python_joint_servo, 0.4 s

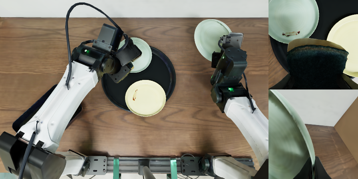R joints 2 79 44 16 33 -15, 417 -325 240, 81 -52 -27, -37 -82 44, 4. L joints -22 93 83 -55 7 28, 352 85 204, 34 -26 -90, -77 -63 -11, 40. Camera 64 36 787, 33 1 -94, 1 -100 0
right.servo_j([0.041, 1.382, 0.771, 0.285, 0.575, -0.268])
right.gripper.move(0.004)
left.servo_j([-0.390, 1.617, 1.448, -0.964, 0.118, 0.496])
left.gripper.move(0.040)

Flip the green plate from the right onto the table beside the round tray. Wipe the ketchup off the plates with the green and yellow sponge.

right.servo_j([-0.168, 1.570, 0.720, 0.680, 0.343, -0.796])
right.gripper.move(0.000)
left.servo_j([-0.337, 1.562, 1.382, -0.987, 0.146, 0.137])
left.gripper.move(0.029)
